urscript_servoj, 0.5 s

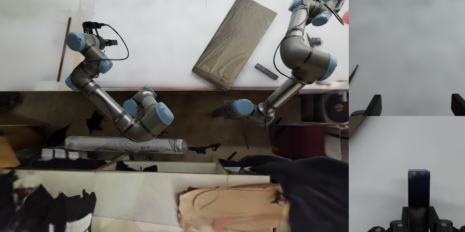R joints -116 -129 -71 -72 90 -36, 602 -833 111, 0 0 -100, 18 -98 0, 26. L joints -47 -55 -110 -85 72 40, 379 457 424, 47 -1 -88, -1 -100 0, 87. Camera -101 -12 1283, 4 8 -100, 0 -100 -8
servoj([-2.0166, -2.2433, -1.2348, -1.2642, 1.5694, -0.6270]) # right
rq_move(178) # right
servoj([-0.8165, -0.9551, -1.9151, -1.4828, 1.2622, 0.7002]) # left
rq_move(1) # left

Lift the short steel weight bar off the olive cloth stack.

servoj([-2.0163, -2.3186, -1.3162, -1.1091, 1.5688, -0.6273]) # right
rq_move(255) # right
